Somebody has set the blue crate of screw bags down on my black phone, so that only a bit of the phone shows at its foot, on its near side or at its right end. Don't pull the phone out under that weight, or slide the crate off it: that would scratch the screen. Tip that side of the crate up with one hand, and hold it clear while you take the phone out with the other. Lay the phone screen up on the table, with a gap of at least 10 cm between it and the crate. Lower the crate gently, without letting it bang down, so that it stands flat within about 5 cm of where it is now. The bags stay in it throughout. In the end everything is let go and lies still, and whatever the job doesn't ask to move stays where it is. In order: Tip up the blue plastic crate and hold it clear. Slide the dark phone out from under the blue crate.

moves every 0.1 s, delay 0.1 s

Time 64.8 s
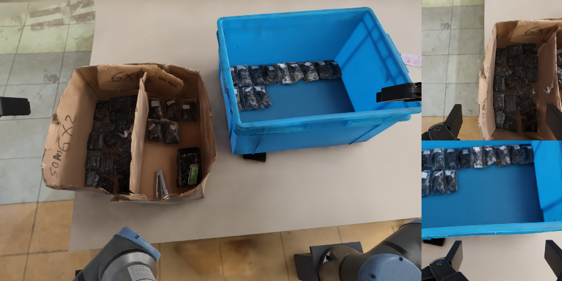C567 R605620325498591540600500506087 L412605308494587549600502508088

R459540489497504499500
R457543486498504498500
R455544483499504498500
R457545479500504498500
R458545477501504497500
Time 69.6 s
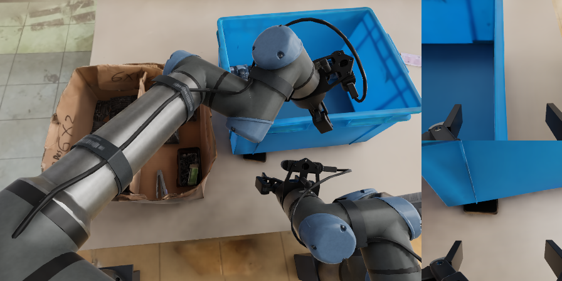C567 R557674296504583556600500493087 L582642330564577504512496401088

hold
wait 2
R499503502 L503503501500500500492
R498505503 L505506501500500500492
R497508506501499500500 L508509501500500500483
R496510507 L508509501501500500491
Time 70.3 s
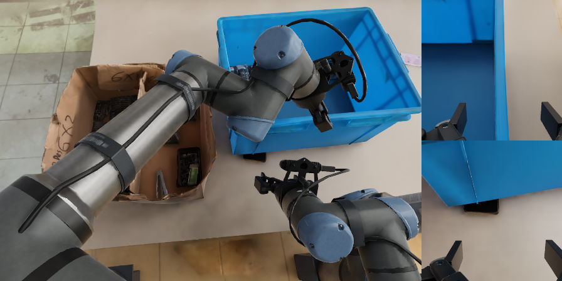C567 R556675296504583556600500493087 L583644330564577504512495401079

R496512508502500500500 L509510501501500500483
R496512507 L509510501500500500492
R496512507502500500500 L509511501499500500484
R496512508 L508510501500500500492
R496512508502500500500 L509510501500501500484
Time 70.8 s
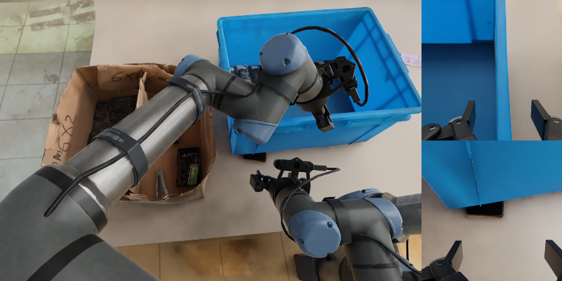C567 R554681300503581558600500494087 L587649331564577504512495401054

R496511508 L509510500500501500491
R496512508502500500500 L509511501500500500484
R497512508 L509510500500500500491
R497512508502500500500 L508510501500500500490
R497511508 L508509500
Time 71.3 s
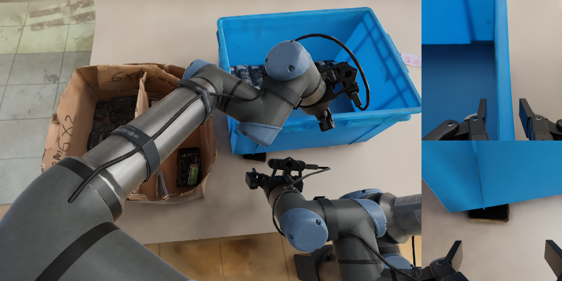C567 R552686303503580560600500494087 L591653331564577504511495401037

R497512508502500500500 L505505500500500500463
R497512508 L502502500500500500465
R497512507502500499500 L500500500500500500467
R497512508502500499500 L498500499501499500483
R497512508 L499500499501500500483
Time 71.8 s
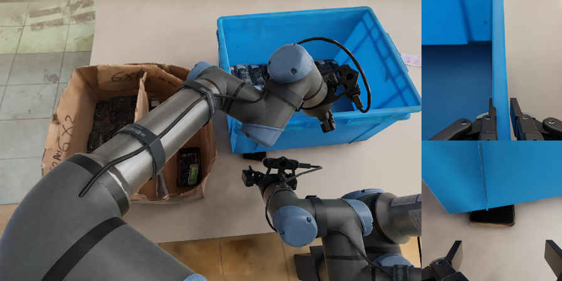C567 R551691306504578562600500494087 L592655331564577503511495401017

R497512508502500500500 L499500499500500500483
R498512508 L500498501
R498512508502500500500 L500496502
R498512508502500500500 L500493504498500500490
R498512507 L499491506
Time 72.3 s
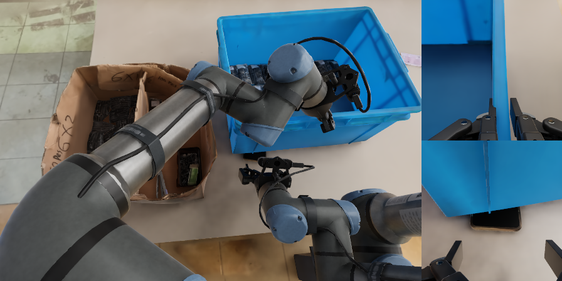C567 R549698310504576564600500494087 L592654331564577503511494401017

R499508505502500500500 L500492505
R499507505 L500492505499500499490
R499507505 L500490506498499499490
R499508505501500500500 L500489507
R500507505 L500490506498500499490
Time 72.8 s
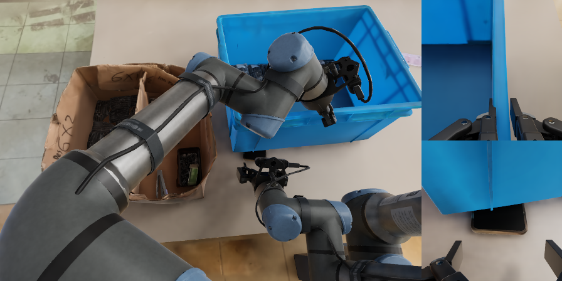C567 R549701312504575566600500494087 L592651333564577500511491401017

R499506505 L500490506
R499507505 L499490506498500499490
R499506504 L499492505
R499505503 L500492505
R500504503 L500493504499500500490
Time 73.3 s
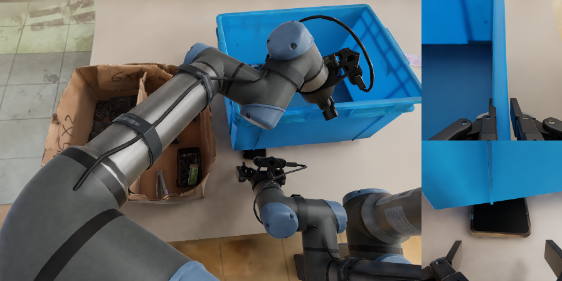C567 R549704314504575566600500494087 L591648335565576498511488401017

R500504503 L500493504
R500504503 L500493504
R500504503 L500494503499500499490
R500503503 L500494504
R500502502 L500495503
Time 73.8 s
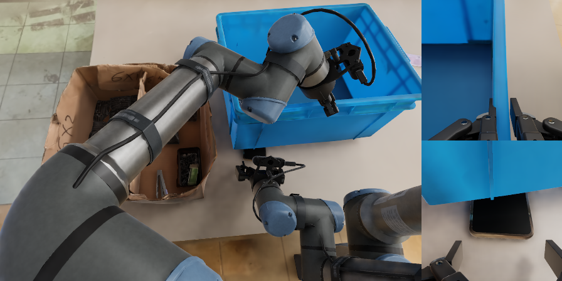C567 R549706315504575566600500494087 L591647336565576497511486402017

R499502502 L501495502
R499502502 L500496502
R499502502 L500495502
R499502501 L500495502
R499502502 L500495503500500499490
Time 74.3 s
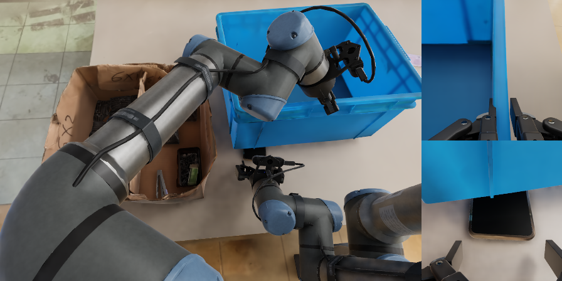C567 R549707316504575566600500494087 L591646336565576496511485402017

R500502502 L501495503
R500502502 L501495503
R500502501 L500496502
R500502502 L500496502500500500490
R500502502 L500495502
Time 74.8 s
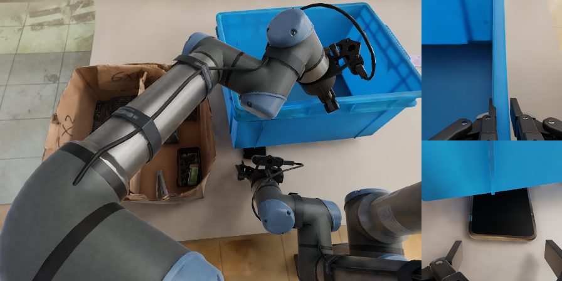C567 R548708316504575566600500494087 L591645337565576496511485402017

R500502502 L500495502
L500496501
L501496501
L501497501
L501497501
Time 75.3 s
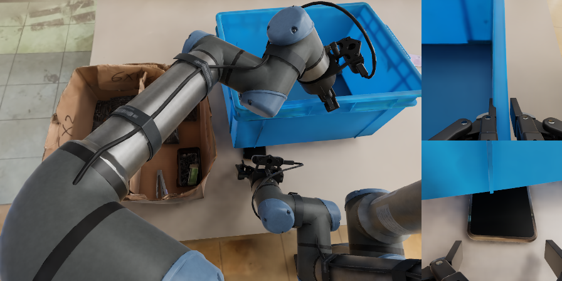C567 R549709317504575567600500494087 L591645337565576495511485402017

L500498500
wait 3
R500501502
R500503505
R500503508
R501503508
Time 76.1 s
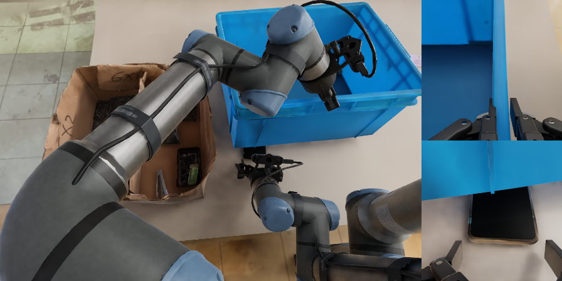C567 R548709318504575566600500494087 L591644338565576496511485402017

R501501506
R501501506
R500501506
R500501506
R500501504
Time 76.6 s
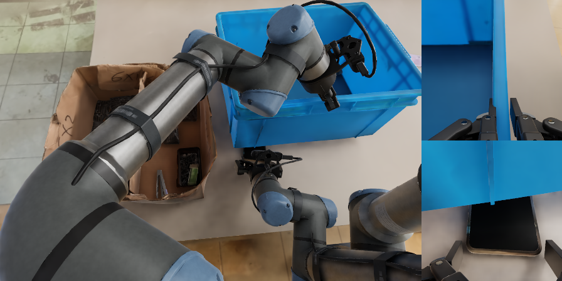C567 R549710321504575566600500494087 L591644338565576496511485402017

R500500504
R500500504
R500500505
R500501504
R501501504
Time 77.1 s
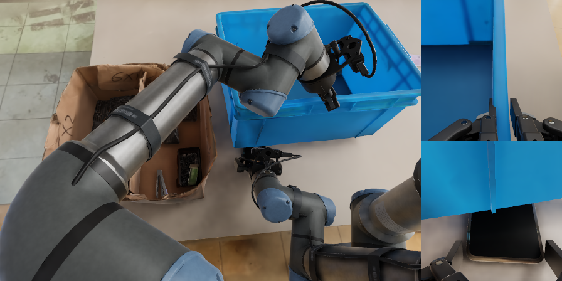C567 R549710323504575566600500494087 L591644338565576496511485402017

R501500503
R501500503
R500500502
R500500503
R500500503
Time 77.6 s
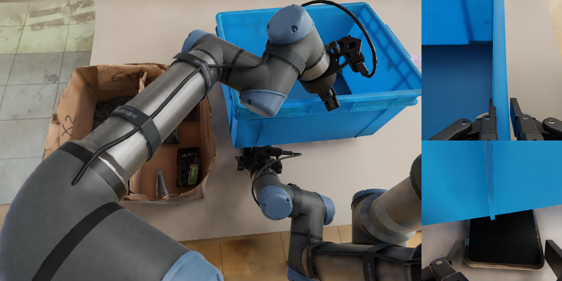C567 R549710325504575566600500494087 L591644338565576496511485402017

R500500502
R500500501501499500460
R500500500501499500460
R500500500500499500460
R500501499500500500460
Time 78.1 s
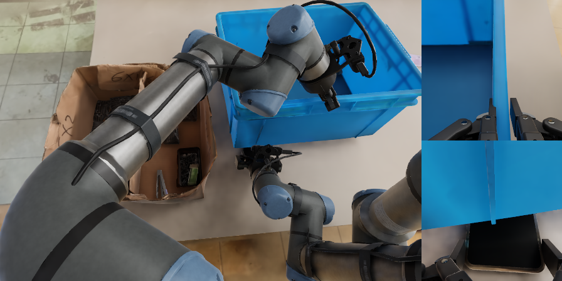C567 R549710325503574567600500495081 L591644338565576496511485402017

R500501499500500500460
R500500500500500500460
hold
hold
hold
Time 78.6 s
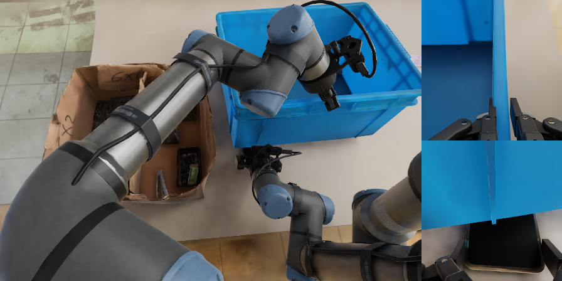C567 R549710325503574567600500495081 L591644338565576496511485402017

hold
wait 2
R501497500
R501494500
R500495500
R499497500
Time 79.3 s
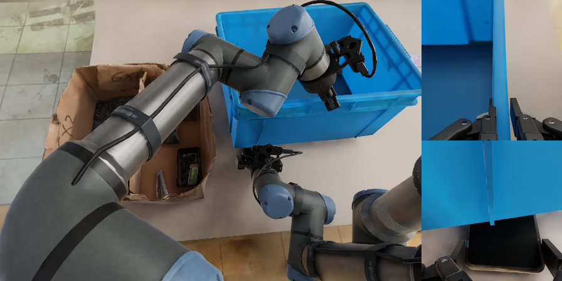C567 R549709325503575567600500495081 L591644337565576496511485402017

hold
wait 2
R499499496500502500490
R500499491500504500490
R500498486501506500490
R501498485501507500490
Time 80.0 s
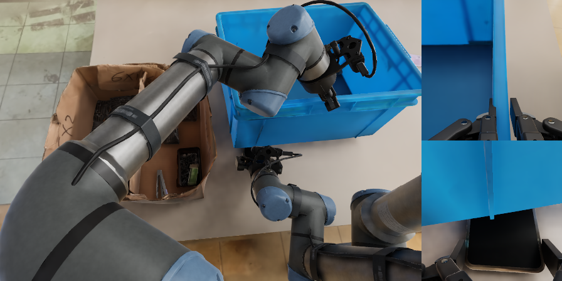C567 R549709322506575566600500491081 L591644337565576496511485402017

R501498485500507500490
R501499485500507500490
R501499484500507501490
R501499483500507501490
R501498489500505501490
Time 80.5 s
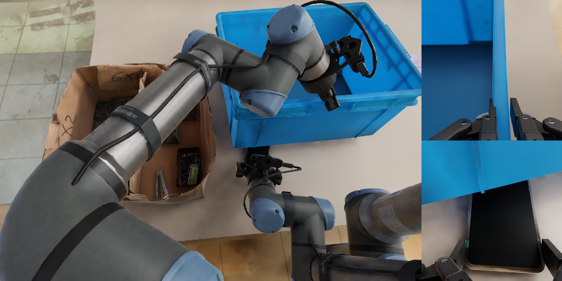C567 R550709316513574566598500481081 L591644337565576496511485402017

R501499489500506500490
R502499487500507500490
R501499483500508500490
R500499489500505500490
R501499490500505500490
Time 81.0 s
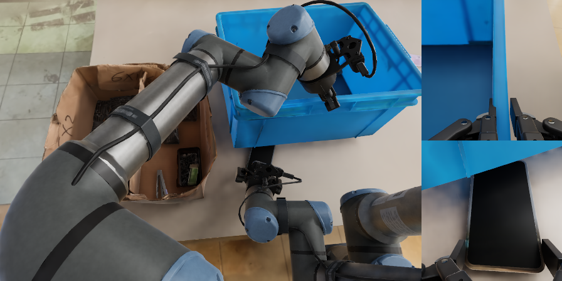C567 R551708310520574564596500471081 L591644337565576496511485402017

R502499488500506500490
R502499485500508501490
R502499485500508501490
R503498485500509500490
R503498485500508500490
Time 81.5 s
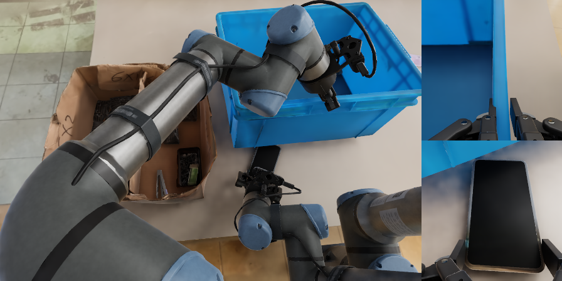C567 R552708303527574561591500460081 L591644337565576496511485402017

R503499485500508500490
R503499485500508500490
R502499487500508500490
R503499487500508500490
R504499486500509501490
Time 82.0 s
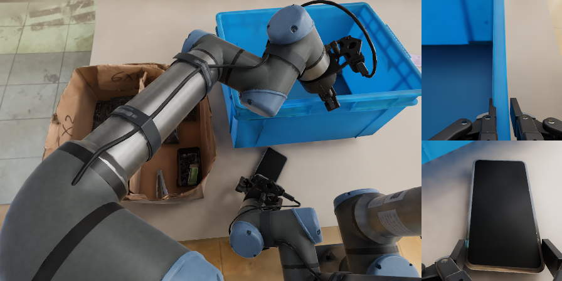C567 R554707297534574558586499449081 L591644337565576496511485402017

R503499488500508500490
R503499488500508500490
R504499487500509500490
R504500489500508500490
R504500489500508500490 L501502499
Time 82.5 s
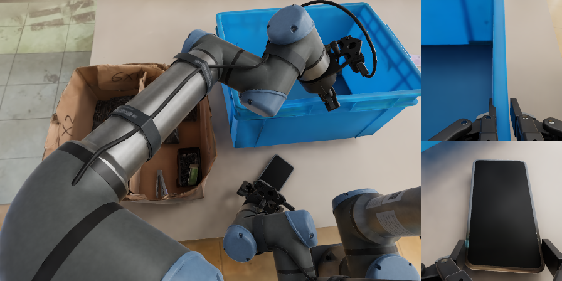C567 R556707291542574552577500437081 L591644337565576496511485402017

R505500488500509500490 L501505497
R506500485500512500490 L501509494502500500490
R506500485500512500490 L501512492503500500490
R506500486500512500490 L500513492504500501490
R506500487500512500490 L500513493504500501490
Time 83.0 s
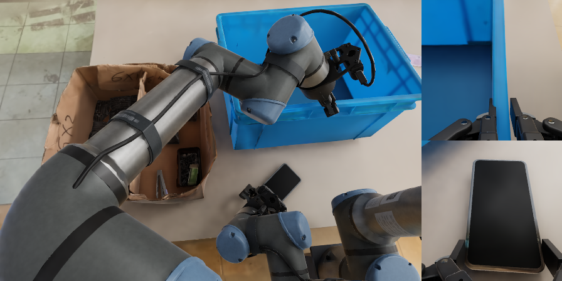C567 R558707285550574544566500425081 L592648335565576498511488401017

R506500488500512500490 L500513493504500501490
R506501488500512500490 L500513493504499500490
R506502489500512500490 L500513493504499500490
R506502490500512500490 L500514493504500500490
R506502491500513500490 L500512494504500501490
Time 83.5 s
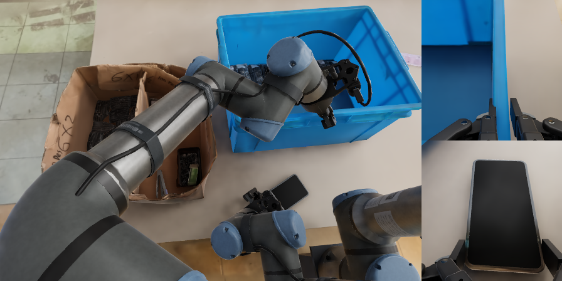C567 R560707280557575535552500415081 L592653331565576502511493401017

R506503491500513500490 L500511495503500501490
R505504492500511499490 L500509496
R505504494500510499490 L500508497502500500490
R503502496500508500490 L500507498
R503502497500506500490 L500506498
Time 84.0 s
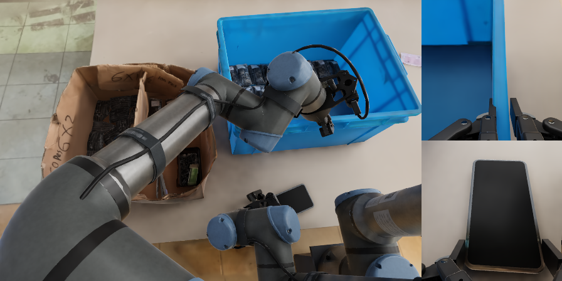C567 R563709276562574524537500407081 L592657329564576505511498401017

R501503498 L500505499501500501490
R501504499 L500506498
R500503500 L500505498502500500490
L500505499
R501501500500501500514 L500504499
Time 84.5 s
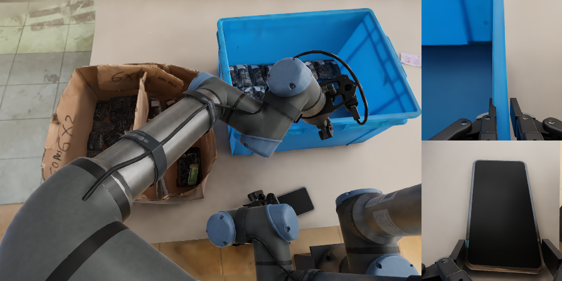C567 R563710275563574522533500406081 L592658328564576507511500401017

R501500500500501500506 L500504499
R500500500500501500506 L499504499
L499504499
L499504499
L499504499
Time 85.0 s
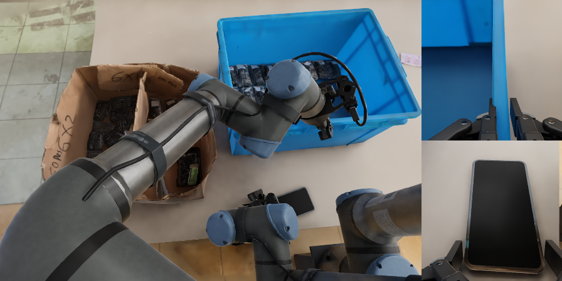C567 R563710275563574522533500405087 L592658328565576508511501401017

L499504499
L499504499
L499504499
L499504499
L499504499
L499504499499500501531
L499504499499500501532
L499504499499500501532
L500503501500500501521
L500503501500500501508
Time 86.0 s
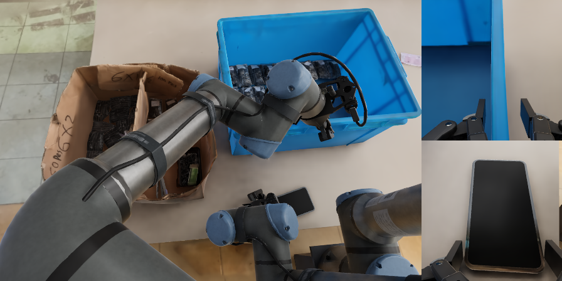C567 R563710275563574522532500405087 L592659328564576507511500401044

L500503500
L500502500
hold
hold
hold
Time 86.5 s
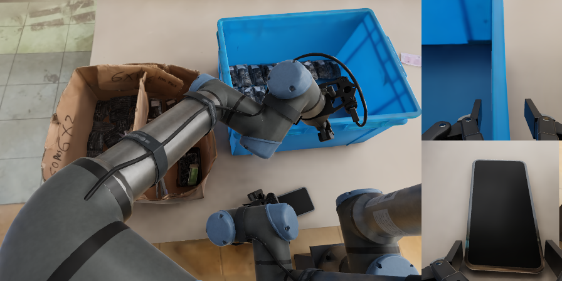C567 R563710275563574522532500405087 L592659328564577507511500401048

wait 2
R500498500
R499495500
R497491499 L498497500500500500506
R496488499 L496495500500500500506
R496487499 L493491499500500500511
R496487499 L492490499500500499505
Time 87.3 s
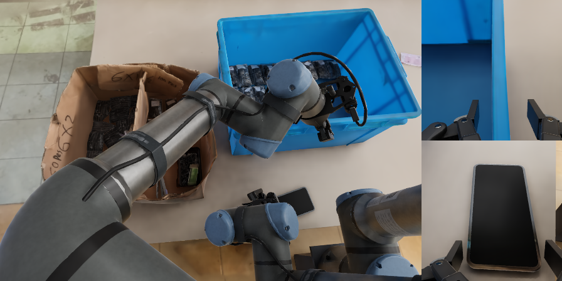C567 R562706275564574521532500405087 L591658328563577507511500401055

R496487498 L491489499500500499511
R496487498 L491489499500500500506
R496487498 L491488499500500500511
R495487499 L490488499500500500505
R495486499 L490488499500499500511
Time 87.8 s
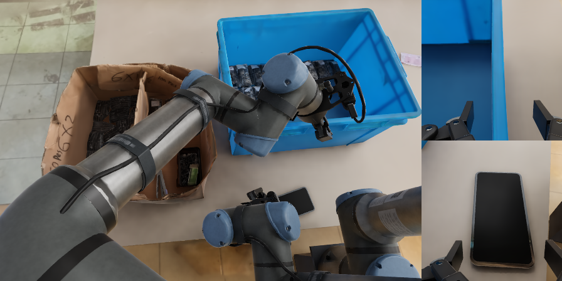C567 R561700275564574521532500405087 L588654328564577507511500401071

R496487499 L491488498500500500506
R497491499 L493491499500500500511
R498496499 L494493500500500500506
L496495499500500500505
L496496499
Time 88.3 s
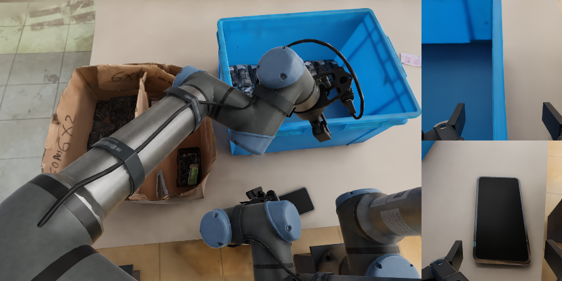C567 R560697275564574521532500405087 L585650327563577507511500401082

L497496499
L497496500
L498496500
L498496500500500499506
L498496499501500499506
